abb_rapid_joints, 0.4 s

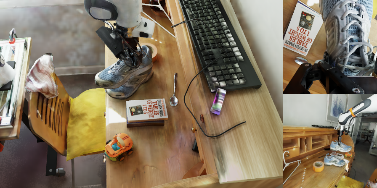R joints -2 19 -14 -101 7 121 -46, 621 -147 385, -1 3 -100, -45 89 3, 72. Camera 582 -834 1171, 7 55 -83, 99 -12 0
MoveAbsJ [-1.6,19.5,-13.7,-101.5,7.1,120.5,-45.7], vmax, fine, tool0;
g_MoveTo 71.7;

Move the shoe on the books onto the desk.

MoveAbsJ [6.2,16.3,-10.7,-100.9,3.9,119.0,-32.7], vmax, fine, tool0;
g_MoveTo 32.0;
